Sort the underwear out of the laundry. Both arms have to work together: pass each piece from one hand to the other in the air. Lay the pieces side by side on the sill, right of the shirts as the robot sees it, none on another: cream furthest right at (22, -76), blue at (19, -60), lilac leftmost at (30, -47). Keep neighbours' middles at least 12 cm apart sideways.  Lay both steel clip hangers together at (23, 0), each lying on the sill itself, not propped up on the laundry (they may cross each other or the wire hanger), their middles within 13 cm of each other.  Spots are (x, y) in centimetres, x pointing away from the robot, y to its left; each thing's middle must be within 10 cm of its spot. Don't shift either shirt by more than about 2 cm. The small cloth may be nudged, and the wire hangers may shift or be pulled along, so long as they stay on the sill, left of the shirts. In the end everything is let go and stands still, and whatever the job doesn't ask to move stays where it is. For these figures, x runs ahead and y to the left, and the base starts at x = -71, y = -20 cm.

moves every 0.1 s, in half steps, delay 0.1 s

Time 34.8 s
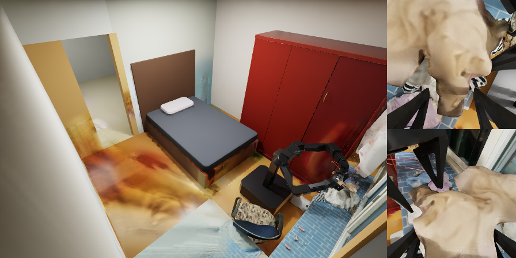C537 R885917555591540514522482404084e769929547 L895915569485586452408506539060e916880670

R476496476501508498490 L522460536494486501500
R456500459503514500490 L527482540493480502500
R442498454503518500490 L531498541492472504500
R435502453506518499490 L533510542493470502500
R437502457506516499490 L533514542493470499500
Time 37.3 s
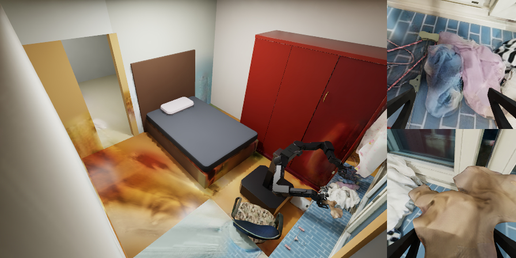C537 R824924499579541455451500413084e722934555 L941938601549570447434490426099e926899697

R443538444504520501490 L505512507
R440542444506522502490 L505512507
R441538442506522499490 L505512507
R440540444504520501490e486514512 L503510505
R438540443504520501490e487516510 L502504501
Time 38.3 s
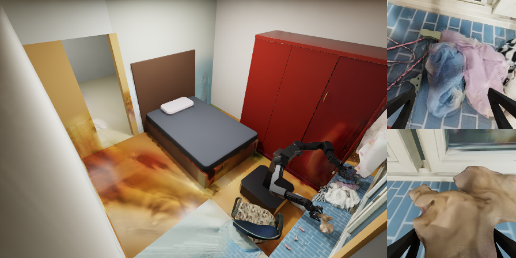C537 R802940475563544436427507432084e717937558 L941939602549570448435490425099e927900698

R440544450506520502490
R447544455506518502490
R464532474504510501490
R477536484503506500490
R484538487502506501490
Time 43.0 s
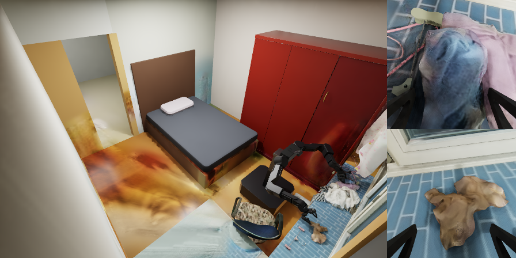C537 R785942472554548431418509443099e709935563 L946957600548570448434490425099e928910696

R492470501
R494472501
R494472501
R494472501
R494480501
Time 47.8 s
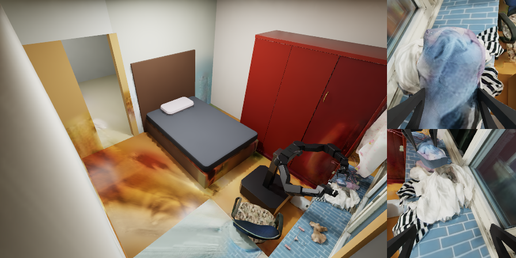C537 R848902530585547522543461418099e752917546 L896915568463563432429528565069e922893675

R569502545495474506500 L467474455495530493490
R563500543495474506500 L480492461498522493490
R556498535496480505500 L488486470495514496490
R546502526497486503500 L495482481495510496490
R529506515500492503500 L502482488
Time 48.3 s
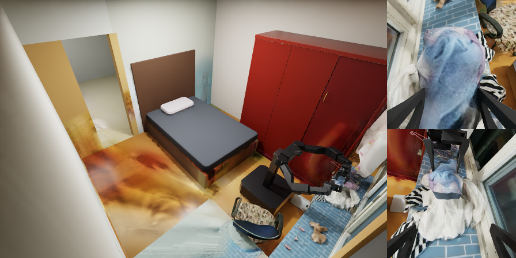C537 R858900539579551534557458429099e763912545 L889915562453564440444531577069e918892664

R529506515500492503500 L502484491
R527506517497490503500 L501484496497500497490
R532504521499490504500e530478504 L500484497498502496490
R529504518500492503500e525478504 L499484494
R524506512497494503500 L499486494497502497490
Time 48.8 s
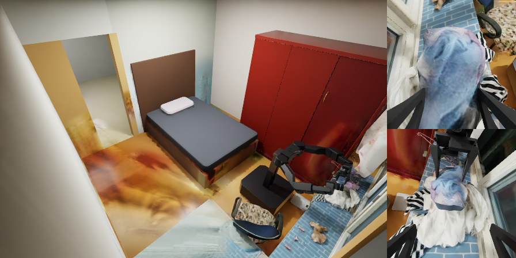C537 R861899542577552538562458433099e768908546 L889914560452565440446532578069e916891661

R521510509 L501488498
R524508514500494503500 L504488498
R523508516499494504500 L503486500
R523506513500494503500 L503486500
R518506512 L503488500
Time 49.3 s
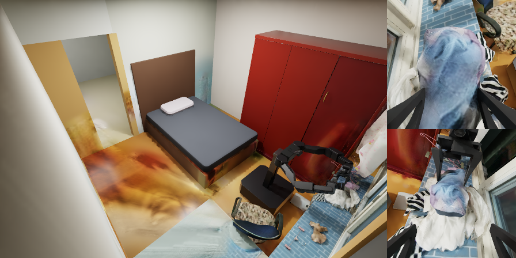C537 R864899544575553540564457437099e770906546 L889914560452565441446532578069e916891661

R515506507 L503490500
R513506506 L503494500
R513506506
R512508507
R514506508
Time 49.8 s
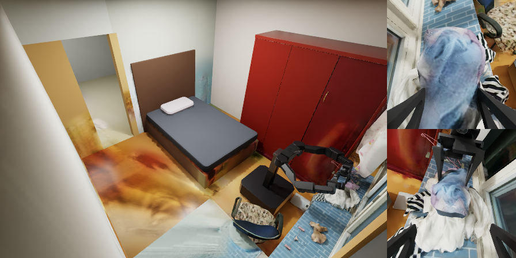C537 R864899544575553540565457437099e771905546 L889912560453564440446533578069e916890661

R511506506
R504504501
hold
hold
hold
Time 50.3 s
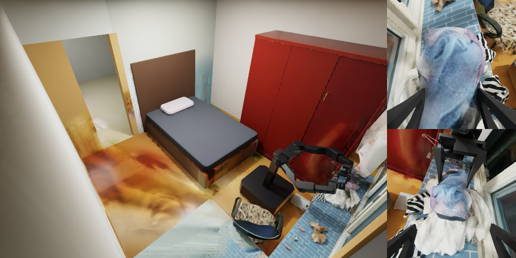C537 R865900544574554541565458437099e773906547 L889912560453564440446533578069e916890661

hold
R505506504
R511512506500502500500
R523528513501504498500
R532540524504502498500
R539554534506500499500
R541548533506502499500
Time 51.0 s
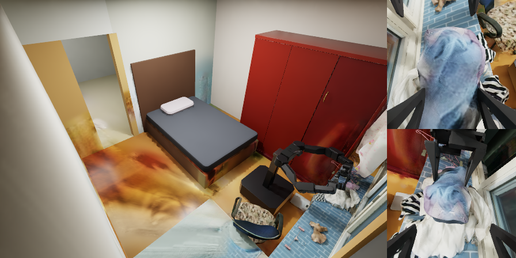C537 R872907546576554536561459433099e776912547 L889912560453564440446533578069e916890661

R524528527
R521524522
R522522518
R524524524503500500500
R522522523
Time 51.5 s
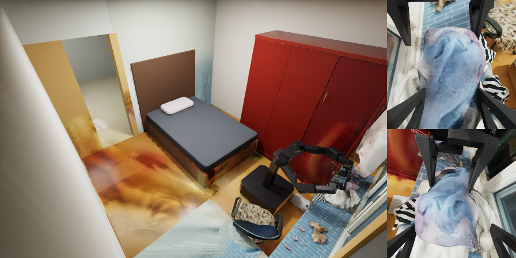C537 R878910549577553536560459432099e780918548 L889912560453564440446533578069e916890661

R515518520
R513514516e504508501
R513516516e502508501
R508520512
R510514513
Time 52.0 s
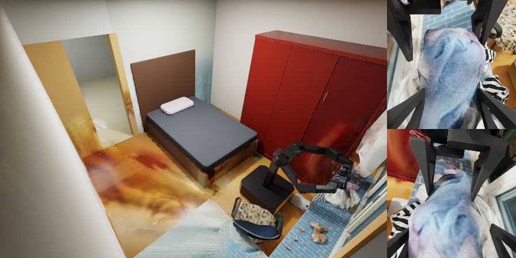C537 R880911552577552536560459431099e782919548 L889912560453564440446533578069e916890661

R513516516
R510514513
R505514509
R501514506
R499514504
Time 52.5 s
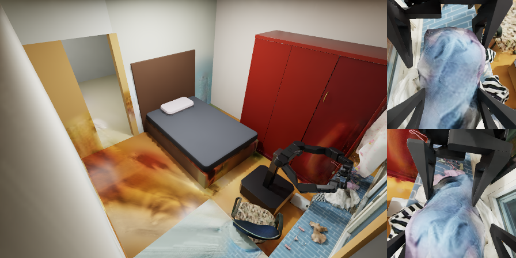C537 R882911553577552536560459432099e783920549 L889912560453564440446533578069e916890661

R499514504
R499514504
R500512503
R500506503
hold
hold
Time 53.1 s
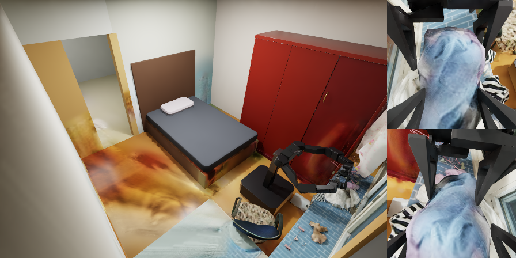C537 R882913554577553537561459432099e783921549 L889912560453564440446533578069e916890661

hold
hold
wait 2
R501502498500500500460
R500502500500500500460
R500502500501500498460
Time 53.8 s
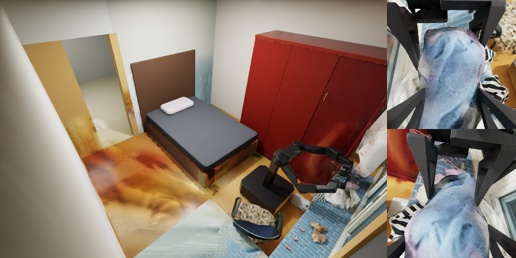C537 R882913554577553537561459432079e783921549 L889913560452565440447533578069e916890661

R500502500501498498460
R500502500500500500460
R500502500500500500460
hold
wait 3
L500500500500500500532
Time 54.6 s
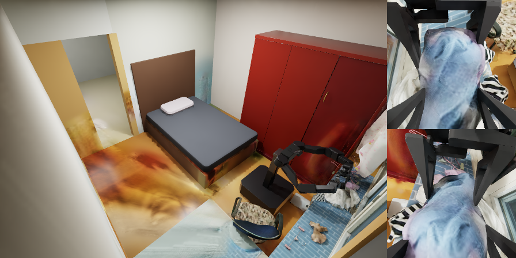C537 R882913554577552537560459431079e783921549 L889913560452564440447533578069e916890661

L500500500500500500532
L500502500500500500527
L499502502500502500508
hold
hold
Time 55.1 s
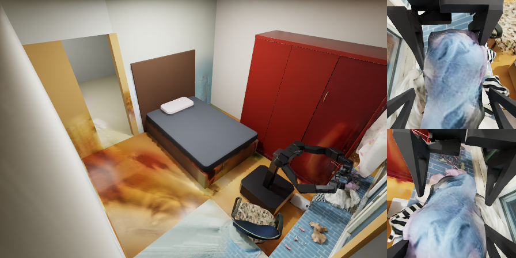C537 R882914554577552537561459432078e783921549 L889912560453564440446533578099e916890661

hold
L500500503
L503498505
L512486514
L515476523
R495500496500502500490 L530470529500492500500
R489500494500504500490 L539472534502488501500
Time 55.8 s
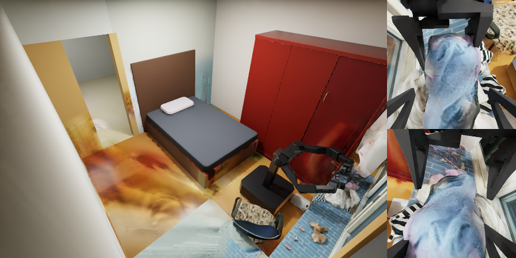C537 R882914554577552537561460431078e782922548 L891907563453563439445534577099e917889664

R473500483503512500490 L536490532503482503500
R456502472506518499490 L530502524505474504500
R434510457506526499490 L523514526506472505500
R428510452506530499490 L520518523506470505500
R425506460506526499490 L515518523506472505500
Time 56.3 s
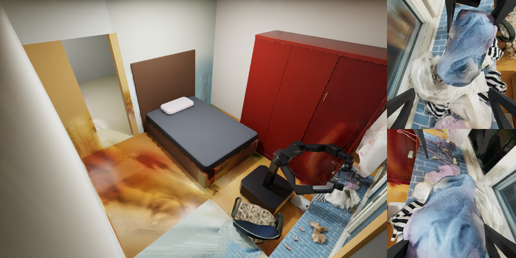C537 R874913548583550525547463420078e772926547 L902905567468563429424529559099e920887675

R428504462506526499490 L515518523506472505500
R428506462506528499490 L516516521506470505500
R428508462506528499490 L515518523506470505500e511516532
R428508462506528499490 L515518523506470505500e510518526
R426504461506528499490 L513518518505472507500
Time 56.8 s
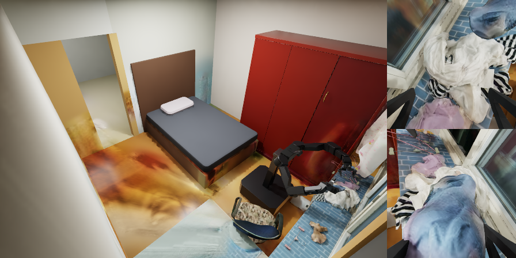C537 R859913538587548507525469408077e755932547 L910906571489564424408523532099e923888683

R426506461506528499490 L516526518505470507500
R426506461506528499490 L519526518505470507500
R428510462504528501490 L519530521508470506500
R429512461504530501490 L522528518508468506500
R433520462506528502490 L520528516509470505500
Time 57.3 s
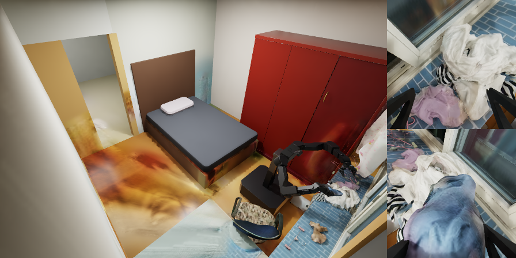C537 R844914528588547488500476403077e740936550 L918907574510566425401515501099e923889686

R436526461506526502490 L520526516508468506500
R441536458504524501490 L523522516506468505500e502508494
R443542459504522501490 L517518514507470503500e500508490
R444546458506524502490 L515524510505470507500
R444544458505524504490 L512532504505472507500
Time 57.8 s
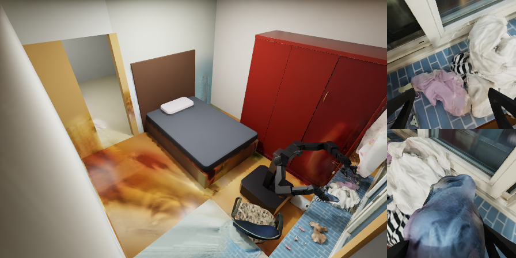C537 R832922518584547473480482404077e729940554 L929909579531569435406511467100e923889685

R445544460506522502490 L509544502508472506500
R444544458506524502490 L513552500509470508500
R444546458505524504490 L514560498509470508500
R445542460504522501490 L520560498511468506500
R443542459506522502490 L523562500511466509500
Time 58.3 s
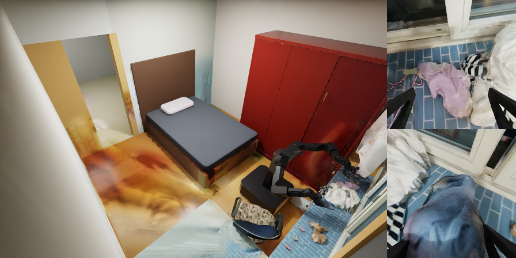C537 R821934508577549459460488409077e721943559 L935917580545574450422506438100e921889678

R441544458505524504490 L524558499509466508500
R443544456506524502490 L526558500509466508500
R443546456507524503490 L528558500509466508500
R442546454506524502490 L530558501508466506500
R445546456506522502490 L529558503508464506500
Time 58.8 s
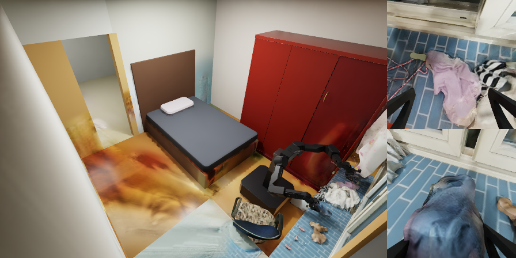C537 R812942500570550449446492417077e716945562 L941924581553578466443504418100e919890669

R451552465505518504490 L529558503509464508500
R462550474503514503490 L527554501509466508500
R470534483502508504490 L517542501506478505500
R479528488502504504490 L519540502506480505500
R482524488e494510508 L519542505508478506500e482502465
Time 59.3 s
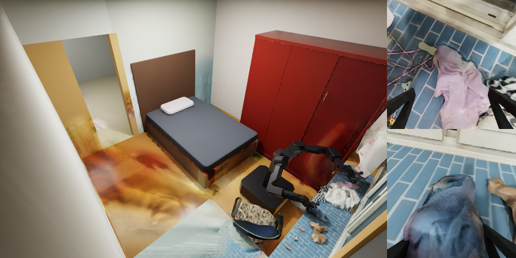C537 R807952495566552445439493421077e713948565 L947933582555582484467504406100e915891659

R482532491502504504490 L517544501509478505500e480502461
R487524494 L512524502506486499500
R496518499 L509518502503488500500
R494516498 L509524505503488503500
R494516498 L510528500506488502500
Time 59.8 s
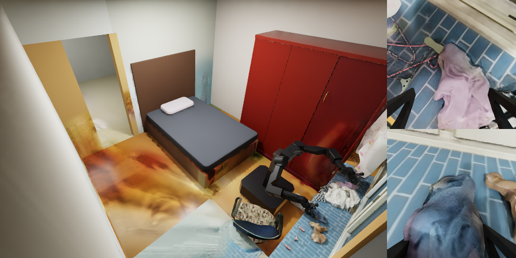C537 R805955495565552444438493422076e713949566 L950935582555583492479505402100e912891654

R494518498 L507532501506488502500
R495516496 L503530503506492502500
R495514496 L503530503505492504500
R494512498 L505530504505490504500
R494512498 L500528500505494504500e490502484
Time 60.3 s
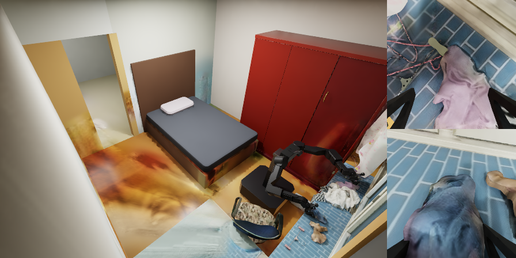C537 R805956495565552444438493422076e713949566 L953937582555584497487505401100e911892651

R494510498 L497524500e493500489
R497506497 L500510503
R498504499 L500504500
L500506500
L497508500
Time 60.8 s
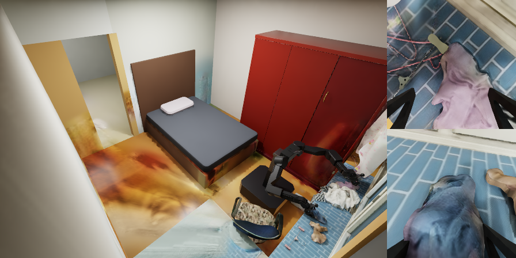C537 R805957494564553444438493422076e713949566 L953940582554584499488507401100e910892649

L497506500
L497506500
L498504499
L498504499
hold
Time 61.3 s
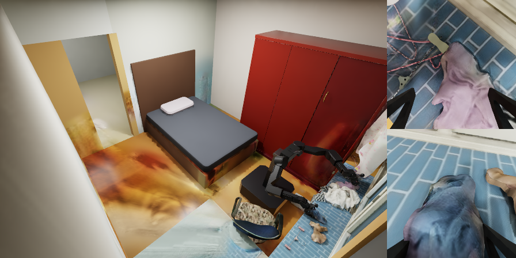C537 R805957494564553444438493422076e713949566 L952941582553585500488507401100e910892649

hold
hold
R498500499500500500525 L507508498
R498500499500500500525 L513516493500500503500
R500500500500500500522 L527536486501498506500
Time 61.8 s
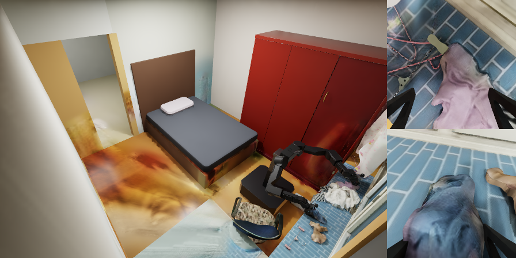C537 R805957494564553444437494422096e713949566 L954941582554584499487508401100e909893648

L535554482501496508500
L531560487500496510500
L529556493499494507500
R496492505 L520550498499494504500
R491486508 L508550499
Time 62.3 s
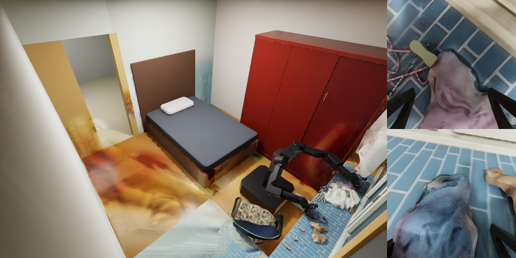C537 R805957494564553444437494422099e712949566 L961952578551586501488508401100e907900642

R479464519 L500540500
R470446527 L497526500
R468432521493500502500 L498512499
R476438517493500502500 L498508499
R489452517 L496510499
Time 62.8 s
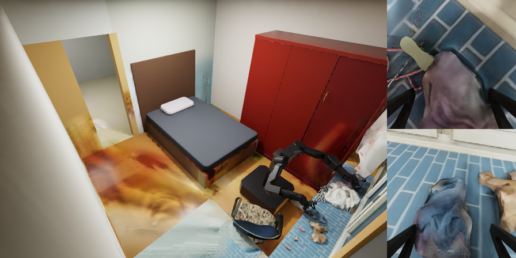C537 R800948499564553444437494422099e708946567 L962957578551586501489508401100e907904641

R490454512 L496510499
R489456507 L496510499
R490460502 L496510499
R493462502 L496508499
R493464505 L498504499
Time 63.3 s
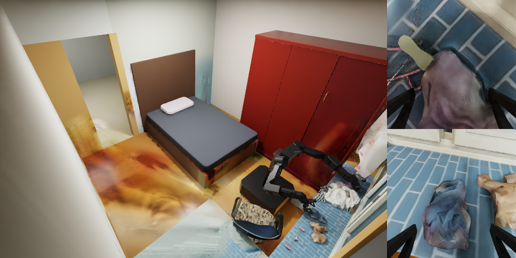C537 R799944500564554445438494422099e707944568 L961957578550587501489508401100e907904641

R492460504
R492458504
R492460504
R495462503
R494468501
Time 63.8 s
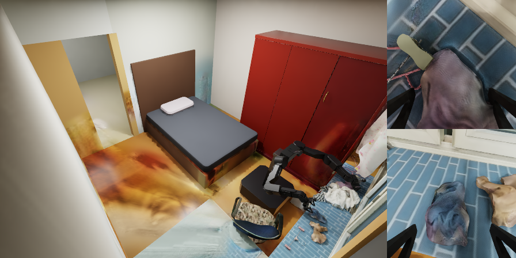C537 R798941501564554445438494422099e706943567 L961958578550587501489508401100e907904641

R494474501
R494478501
R494478501
R494478501
R494478501
R497484500
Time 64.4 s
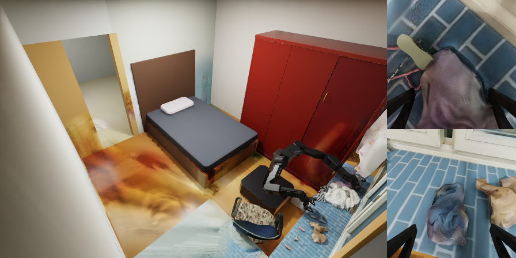C537 R798938501564553444438493422099e706942567 L961958578550587501489508401100e907904641

R499492502
hold
hold
hold
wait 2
L500502500500500500460
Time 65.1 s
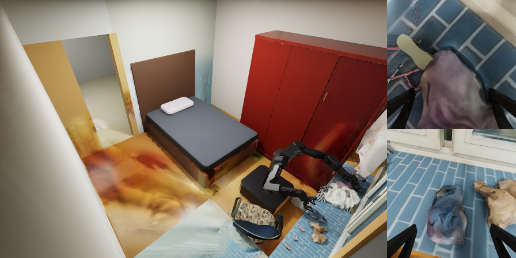C537 R798937501564553444438493422099e706941567 L961958578550587501489508401100e907904641

L500502500500500500460
L500502500500500500460
L499502502502502501460
L499502502502502501460
L499502502500500500460
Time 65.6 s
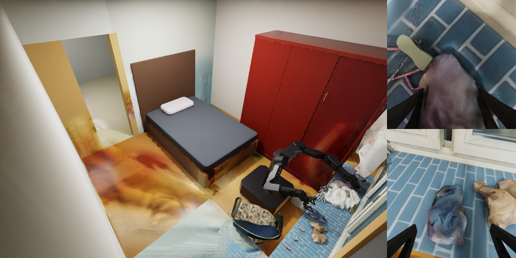C537 R798937501564553444438493422099e706941567 L961957578550587501488508401071e907904641

L502500501
hold
R505496504 L502494501
R508492509498500499500 L502484501
R521484525493498497500 L500462500497500500490
R531480535490498497500 L503442500
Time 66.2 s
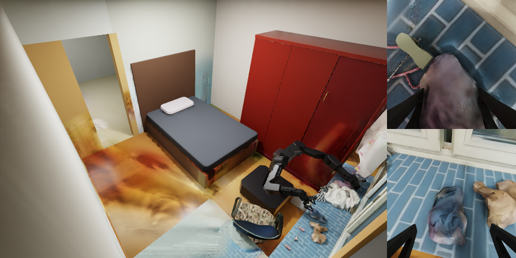C537 R798935503564551442437492423099e706941567 L960957578548588501488508401069e906903642

R539478544487496497500 L503414493492502494490
R546476548487496497500 L508400491486502492490
R541486541493494497500 L506424492489502494490
R543490539494492495500 L503430490487502494490
R538490536493498497500 L500424484483502496490
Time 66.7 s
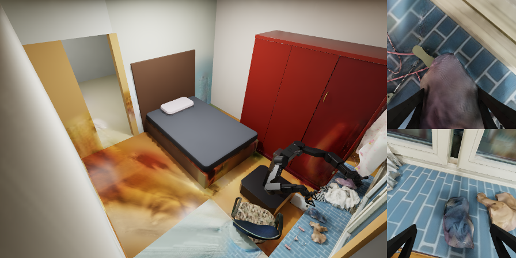C537 R804927510564543437436485425099e709942565 L960943576551586495486502401069e907895644

R543486539493496497500 L497412482480504496490
R545486544493492497500 L498402480478502492490
R538486539491496498500 L496408479477502494490
R540486540491496498500 L493410477477504494490e503478515
R535494530495494496500 L496434486484504495490e504486511
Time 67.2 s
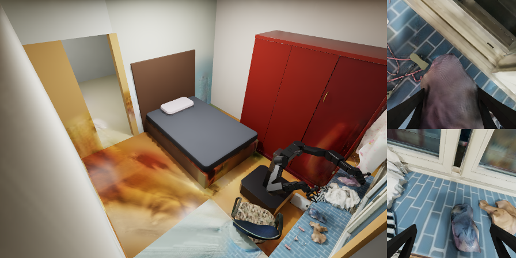C537 R810921518565537433435480426099e714944563 L959925571554582480484487402068e907890646

R535494530495494496500 L493436484483504499490
R533490532494498498500 L492426481480504496490
R541484541493494497500 L492410478477502494490
R546480548490492497500 L480410474475504493490
R548478549488496496500 L471420469474504494490
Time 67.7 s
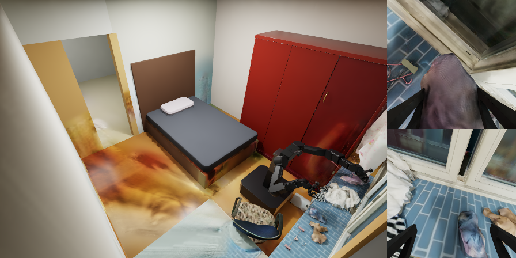C537 R815916524565531431435476428099e720945560 L957911566556576467481473406068e907887648

R541484541493494497500 L469444472483506496490
R545486544493492497500 L459446467483506496490
R543478545490496497500 L455442461478506492490
R558472559488492496500 L441440452474508494490
R559472560487492494500e570490474 L436446451475510496490
